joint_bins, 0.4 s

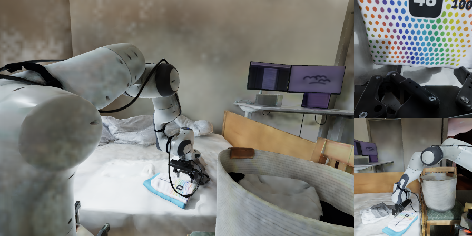R joints 7 59 -4 -94 11 158 -5, 668 28 16, 8 1 -100, -1 100 1, 89. Camera -73 -303 552, 86 48 -17, 49 -87 5

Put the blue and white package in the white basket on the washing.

136 110 123 89 145 138 153 255
